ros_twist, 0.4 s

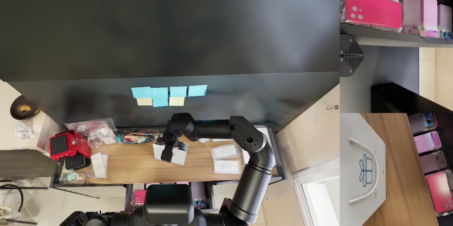R 374 -12 175, 0 0 -100, 25 97 0, 94. L 22 217 -19, 0 -58 -82, -100 0 0, 0. Camera 39 -24 1255, 46 1 -89, -1 -100 -2

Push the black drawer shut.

right_twist: {linear: {x: 0.000, y: 0.000, z: 0.000}, angular: {x: 0.00, y: 0.00, z: 0.00}}
right_gripper: {position: 0.094}
left_twist: {linear: {x: 0.052, y: 0.001, z: -0.001}, angular: {x: 0.00, y: 0.00, z: 0.00}}
left_gripper: {position: 0.000}
